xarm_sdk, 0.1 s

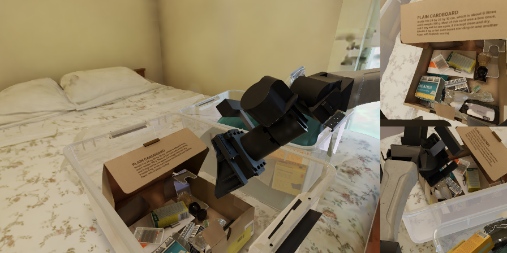R 503 -319 151, 39 -61 -69, -92 -22 -33, 68. Camera 794 -103 462, -60 -68 -42, -74 68 -3
arm.set_servo_cartesian([502.9, -319.3, 151.1, -154.4, -40.1, -93.8])
arm.set_gripper_position(775)

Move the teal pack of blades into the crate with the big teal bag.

arm.set_servo_cartesian([511.9, -315.0, 117.7, -155.6, -38.8, -92.9])
arm.set_gripper_position(796)
